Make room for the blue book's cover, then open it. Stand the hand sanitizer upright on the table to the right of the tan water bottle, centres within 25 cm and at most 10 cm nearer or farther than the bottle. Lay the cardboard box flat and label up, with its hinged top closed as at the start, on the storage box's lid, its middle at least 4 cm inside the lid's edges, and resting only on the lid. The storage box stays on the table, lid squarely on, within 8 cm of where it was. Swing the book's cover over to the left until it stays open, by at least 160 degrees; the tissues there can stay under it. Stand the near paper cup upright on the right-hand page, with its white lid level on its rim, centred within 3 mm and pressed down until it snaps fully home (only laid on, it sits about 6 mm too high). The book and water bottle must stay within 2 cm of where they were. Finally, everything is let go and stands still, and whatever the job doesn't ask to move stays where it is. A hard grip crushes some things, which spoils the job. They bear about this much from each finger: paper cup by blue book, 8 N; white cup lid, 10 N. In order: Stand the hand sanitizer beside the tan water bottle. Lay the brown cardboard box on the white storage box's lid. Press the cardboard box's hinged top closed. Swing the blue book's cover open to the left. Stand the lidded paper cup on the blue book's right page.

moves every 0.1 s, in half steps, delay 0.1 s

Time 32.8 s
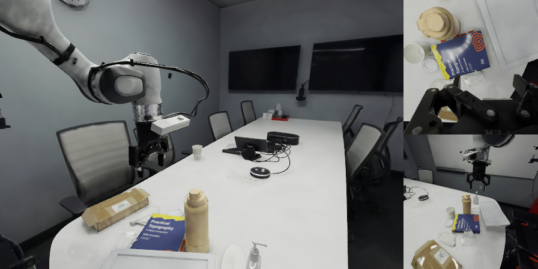C515 R458576395499600500452500412088e389453316

R497500496
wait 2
R502502502
R505502503
R505502503
R505502503
R505502503
R505502503
R505502503
R505502503
R505502503
R505502503
R503500504
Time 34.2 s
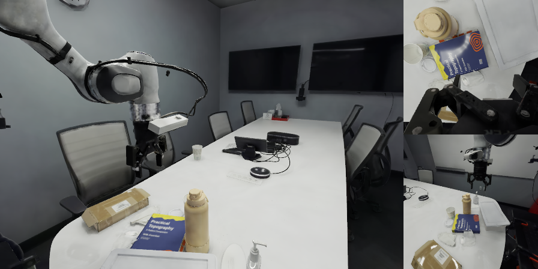C515 R457575393500600500452500412088e388452315

R502500502
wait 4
R498502498e500500498
R496504499498502500500e500500502
R492510499496502501500e501502506
R486518498492504499500e504504511
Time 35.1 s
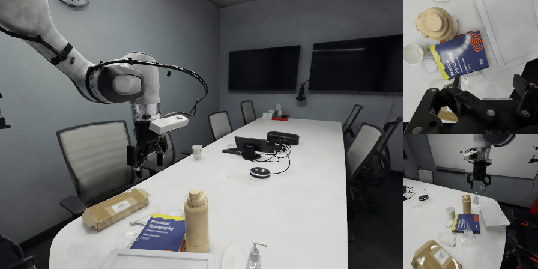C515 R457575394500600499452499412088e388453315

R478526500488504500500e507504517
R470532501484504499500e508506525
R464538502480506499500e511508531
R462542502477508498500e512512536
R460546501475508496500e515514540
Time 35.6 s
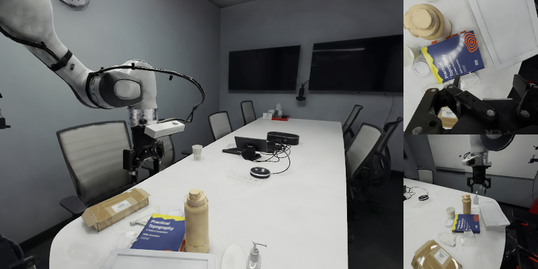C515 R453580393500600491450492414088e389454319

R460550501473508494500e518516544
R457552499470510491500e518520548
R457556497468510489500e521522551
R457558495467512487500e523526555
R457558495469512483500e524528557
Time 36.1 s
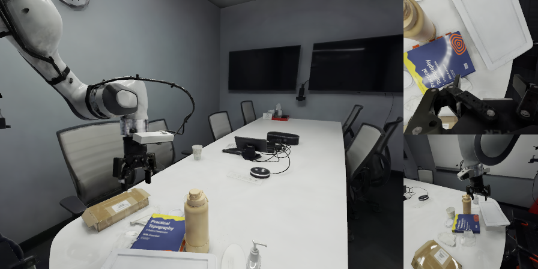C515 R444590392503596474445480419088e392456326

R457560495468512481500e524532559
R457558495470510477500e524534559
R457558497471510474500e524538561
R457558499475508470500e523540563
R458558501476508466500e523544563
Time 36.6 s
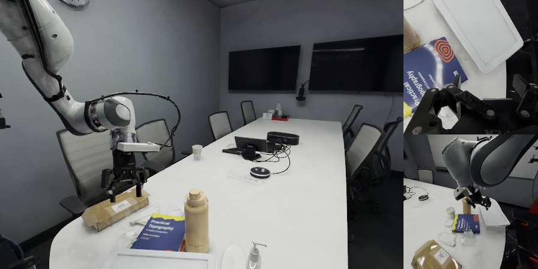C515 R436600391514588455437473427088e395462337

R458556505480508463500e523548563
R455554510483506460500e521552563
R454554516489504459500e521554563
R453552522495502456500e519556562
R452552528501502455500e519560562
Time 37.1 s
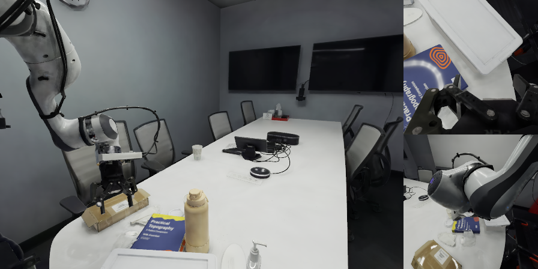C515 R427610391532577445429481432088e398470347

R451550533506502454500e516562560
R448548539513502455500e516564558
R445548546519500456500e514566557
R440546551525500457500e511568555
R434544556529500458500e509570553
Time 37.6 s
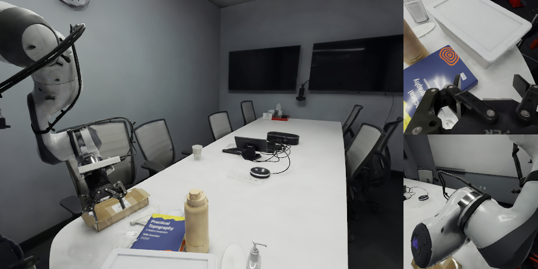C515 R419618397553568449427507432088e401480357

R429542561536502461500e509572551
R426540565541502465500e506574550
R420538568545502468500e504574546
R416536569550504471500e503574544
R413532572555506475500e501574540
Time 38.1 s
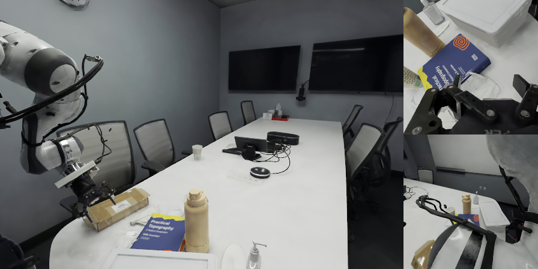C515 R407625409569563466432541439088e402491365

R411528572557508478500e500574536
R408524570558510484500e498572535
R408520568561512488500e497570531
R408514568561514492500e497568529
R410510566562514494500e496568525
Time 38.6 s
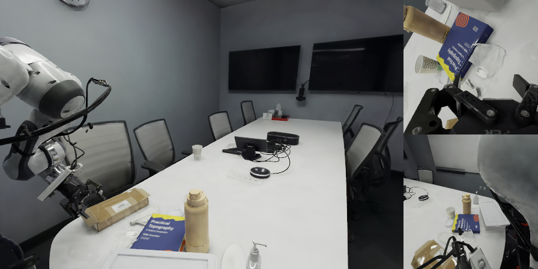C515 R394628422576563484437567460088e402502371

R411506562560516496500e494566523
R412504557559518500500e493564521
R414500555557518502500e491562520
R418496553556518505500e491558518
R423494550554520505500e491556516
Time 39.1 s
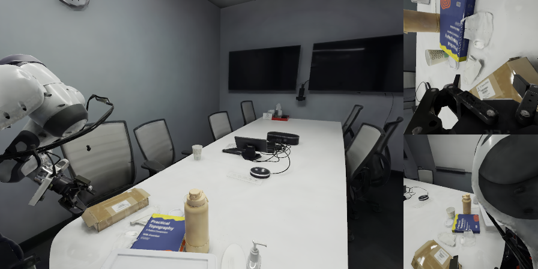C515 R379628435578563503437578500088e402513375

R428492545550520506500e490552514
R434492540546518508500e490550512
R437490535544518509500e490544510
R442490530540516507500e491540510
R447490525536516508500e489536508
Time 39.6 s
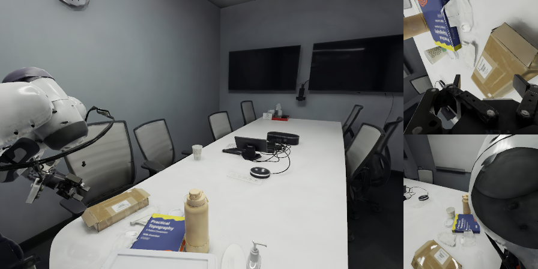C515 R369625444577563514437570533088e401521376

R451490522530512507500e489532508
R457490520526510508500e491528506
R460490515519508507500e491524506
R465492510515506506500e491518506
R470494505509502503500e490514504
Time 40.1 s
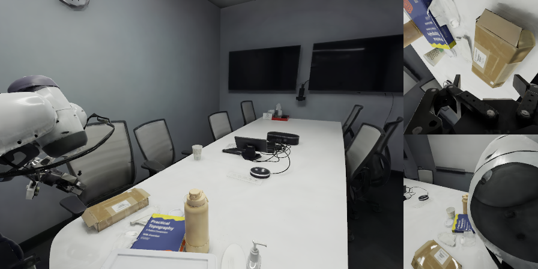C515 R365624449576563519438560551088e401525377

R474498502e490508504
R476498500
R477498498
R477496498
R475494498
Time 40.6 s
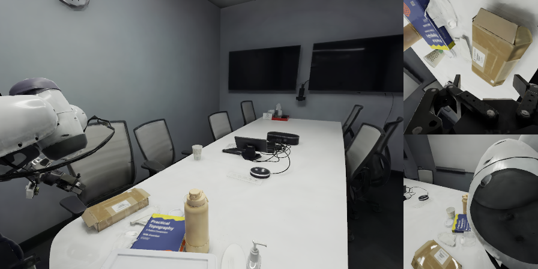C515 R364624449576563519439558554088e400527377

R480496499
R486496498
R494498499
hold
hold
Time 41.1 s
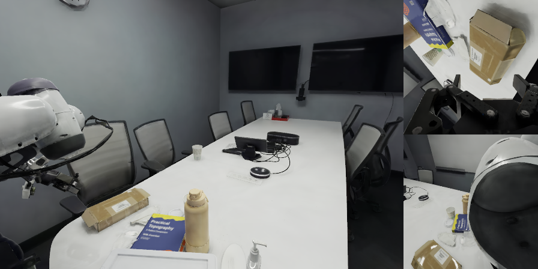C515 R361623449575562520438558553088e399527378

R504500499
hold
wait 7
R495528509493500493494
R491556520485500484494
R492554522487500484494
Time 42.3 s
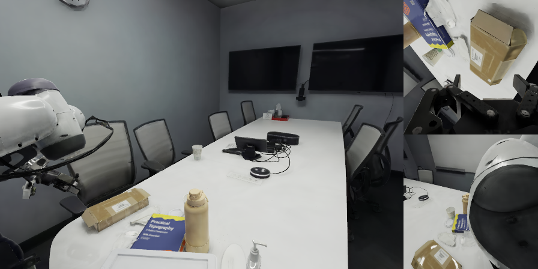C515 R361624449576562519438559552085e398528378

R487570529484502476492e391546527
R485576533481502473493e366554525
R489558530486502476495
R487562533482504475491
R487570533480506475491
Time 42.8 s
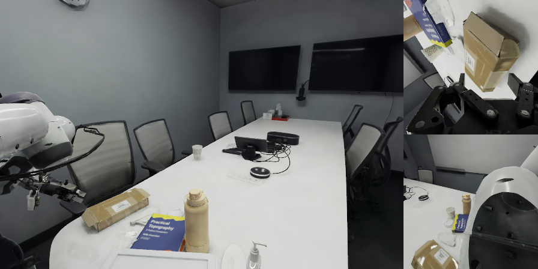C515 R360636453583554516445571544074e384536381

R493554528483508481490e374552497
R508554523487510482500e391548492
R518550523490508488500
R533540527495506493500
R545538525498506498500
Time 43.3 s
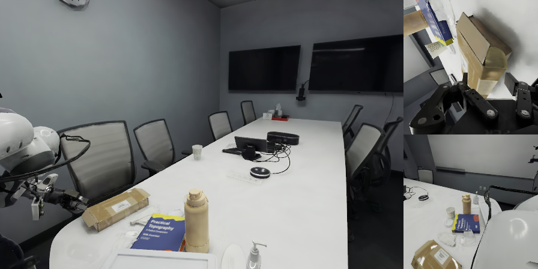C515 R361646456589544511456582537065e368545381

R551532516498506502500e492496499
R552524507501504504500e503482504
R548512496
R543494491
R541488481505502503500
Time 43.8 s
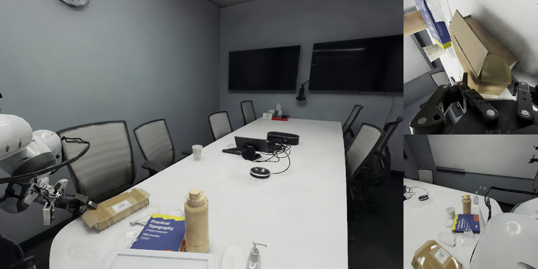C515 R370653456590542508458583535065e368548381

R544486474505502505500
R550488469505502505500e538432508
R551488467505502505500e538430508
R516476473505502503500
R477462482507502503500
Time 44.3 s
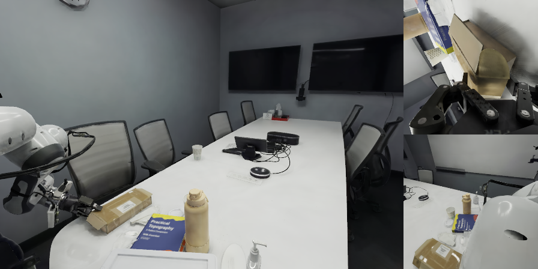C515 R378653451590543508457584535065e375542382

R448448495507500505500
R434438507507498505500
R460426541506492509500
R493418568506488513500
R524414591505482515500
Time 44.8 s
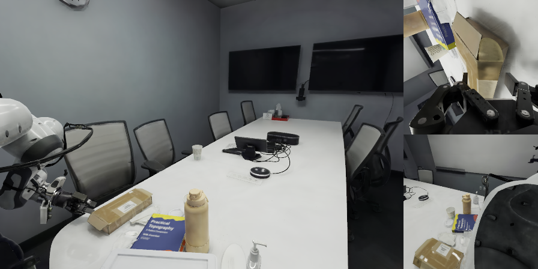C515 R371648452589545511454582535065e373537382

R540416605503478520500
R535438577503482516500
R522460545504488510500
R505480517503492506500
R491492506502494502500
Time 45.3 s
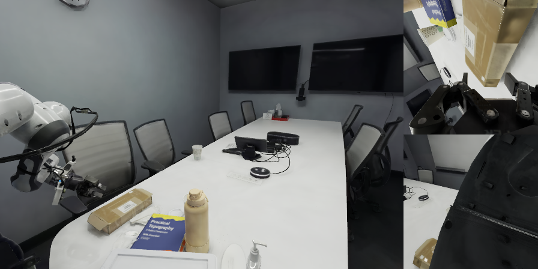C515 R377636466584551518446578532065e381526382

R489494506502494502500
R491490510504496501500
R496488511
R500488510
R503492506
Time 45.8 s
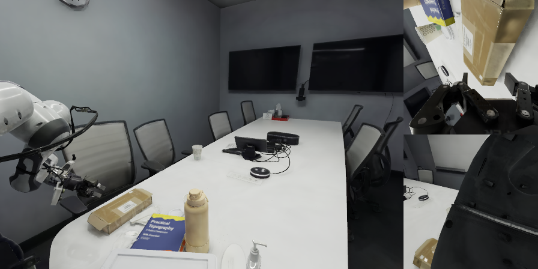C515 R375635467583552521444577530065e381525382

R504498501
R504502497
R501504496
R499504496
hold
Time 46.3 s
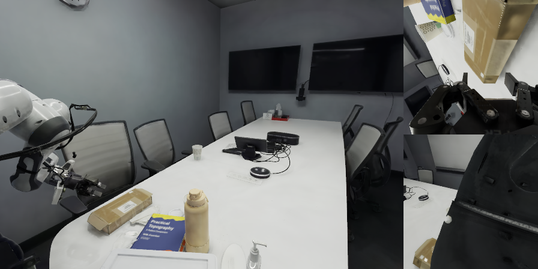C515 R376635467583552522444577531065e381524382

hold
hold
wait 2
R504528501496498490500
R507558505493496481500
R505558505493498481500
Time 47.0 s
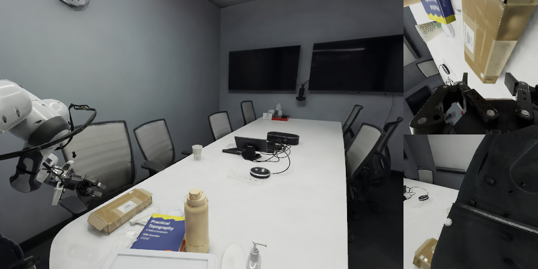C515 R376636467584550522445578531065e380525382

R508572511490496477500
R515578516489496473500
R532566519492498477500
R541556517493500483500
R549542516494502487500
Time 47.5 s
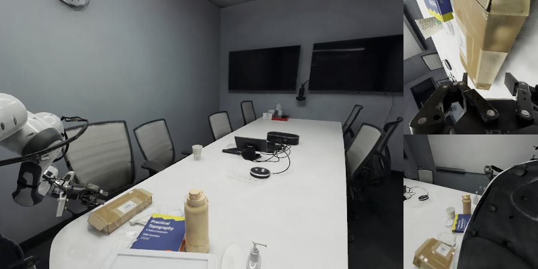C515 R378646468588542524453584527065e372535382

R553530515494502491500e495542497
R554526517495502495500e499532496
R551526516
R532524509
R516522501494502499500
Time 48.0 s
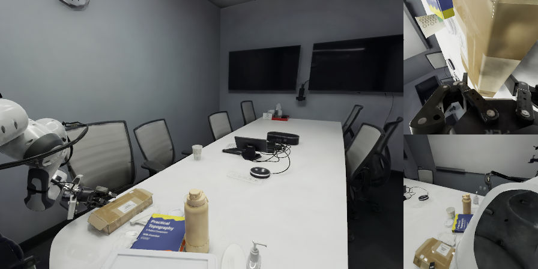C515 R388649471590538524457586527065e372539382

R506522497494502501500
R501522496492502501500
R501502496489502494500
R501482496485502486500
R501462494482504479490
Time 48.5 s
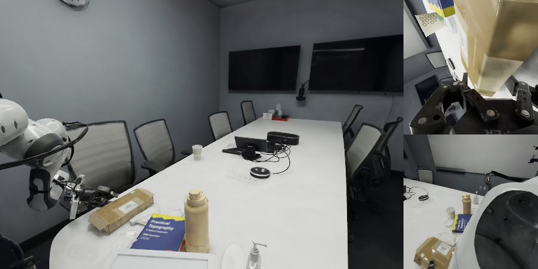C515 R389649472590537524457587526065e372540382

R501446492481504471489
R502438489478504463482
R504436487475504458490
R511436482472506456482
R517440479474506456490
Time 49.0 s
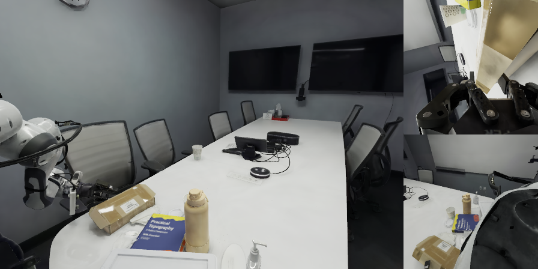C515 R389639472595523522473595515043e367540382

R524448476477508461482
R532456472480508465491e473508496
R537462469481508471483e486498498
R539464467483506474491
R526470473489506482477
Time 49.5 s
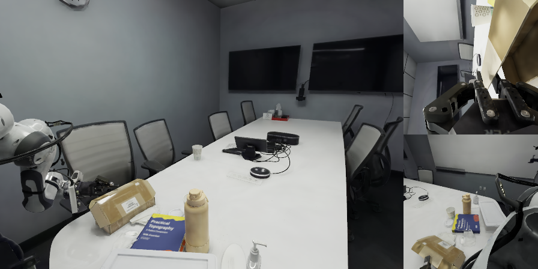C515 R394630470598505519494600504019e362541381

R516478477492504489484
R507484479493504493487
R501488482493504495495
R497496482495502497500
R499496482495502497500
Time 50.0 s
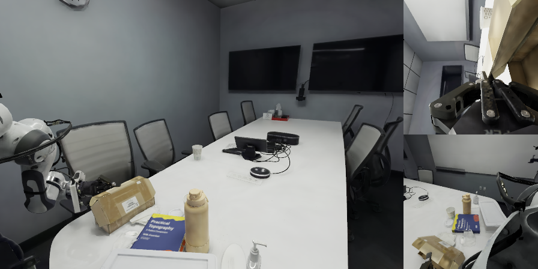C515 R396628469598501518499600502003e362541381

R499494484495502497500
R500494488
R501494494
R502496498
hold
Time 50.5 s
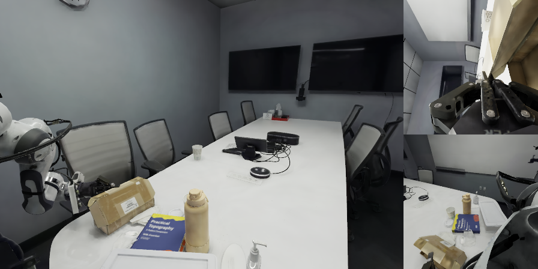C515 R396627467598500517500600500003e362539381

R502474500
R504450499
R513430494
R524420488
R539424477
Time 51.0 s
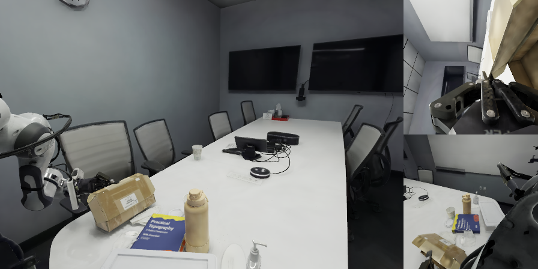C515 R396622467599498517502600500003e362536382

R550430469
R557438464
R558444460
R556446460503498506496
R554448460503496506496
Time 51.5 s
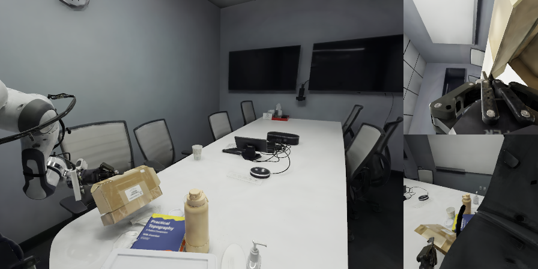C515 R406607462599498515503600498003e370518381

R553448463505496507496
R553450465505494507496
R535470478506494509496
R518488489504494510496
R504502499504494510496
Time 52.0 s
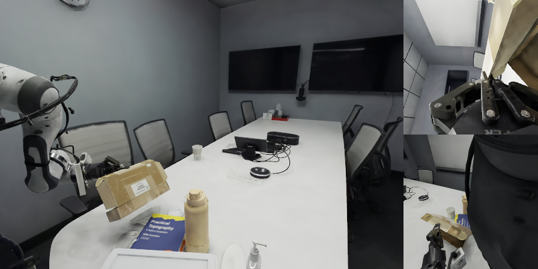C515 R416597455599496514504600498003e377506378

R495510505506494509496
R493514507506496509496
R494516511506496509496
R498512511505498507496
R501506508
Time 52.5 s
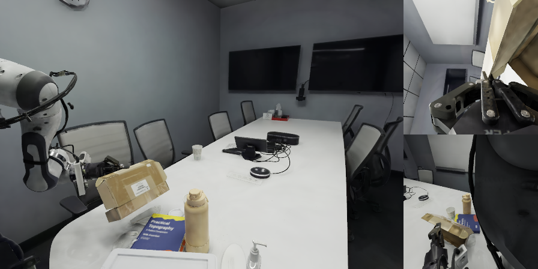C515 R416597454599499516501600499003e378503377

R503502506
R503500504
hold
hold
hold
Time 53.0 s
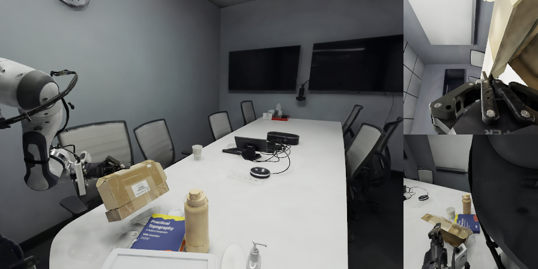C515 R416598455599501516499600500003e378503377

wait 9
R506488477500508498496
R514476449500518498496
R521464421498528498496
R520464426500526498496
R519458418500526500496
R521454407500528500496
R522448393500532500496
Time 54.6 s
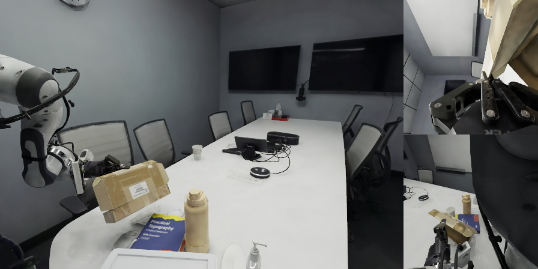C515 R419594448600500506500600500003e379501376

R518454412500526498496
R519454410500526498496
R518452404500528498496
R520450393500532498496
R515456410500526498496
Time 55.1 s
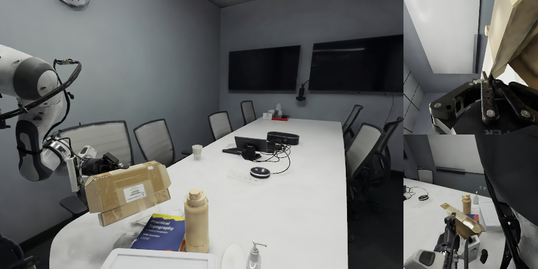C515 R423588433599500487500600500003e382495373

R519454410500526500496
R522454405500528498496
R529450394500534498496
R521458411500526498496
R528460412500528498496
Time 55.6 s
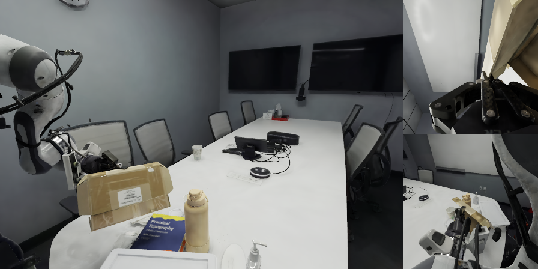C515 R428582419596501471499600500003e385490370

R531462408500530498496
R538462398500534498496
R530466416500526498496e532472472
R539470416500526498496e536474472
R542472414500528498496
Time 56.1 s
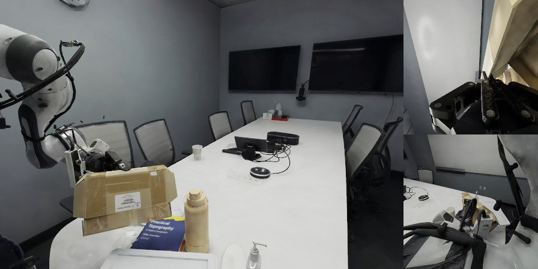C515 R435578407590501456499600500003e390486366

R549472405500532498496
R535474421500526498496
R542476422499526496496
R545480421497526496496
R555482416497530496496
